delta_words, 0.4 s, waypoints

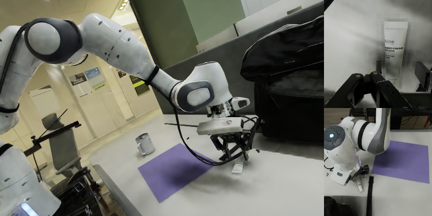R 130 380 590, -2 100 0, -81 -1 59, 55. Camera 403, -8 19 98, 92 39 0

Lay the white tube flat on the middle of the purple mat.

R right 10 down 9 away 1 tipright 1 close 1
